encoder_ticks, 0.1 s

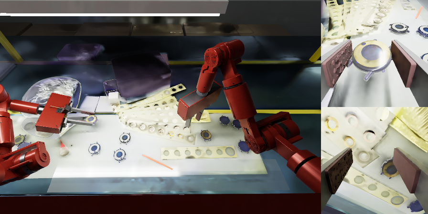R joints 158 -102 -108 -63 16 129 -7, 470 -142 88, 1 1 -100, 58 -82 0, 52. L joints -121 -85 66 -76 -61 116 83, 502 301 66, 7 -90 -43, -100 -7 -1, 48. Torso joints 589. Base. Head 0 50. Camera 112 0 617, 64 -1 -77, -1 -100 0
3849,883,818,1333,2235,3521,1974,52,669,1084,2804,1181,1350,3364,2995,48,589,0,0,2048,2048,2617

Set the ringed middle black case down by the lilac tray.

3835,902,810,1313,2250,3522,1869,52,669,1084,2804,1181,1350,3364,2995,41,589,0,0,2048,2048,2616
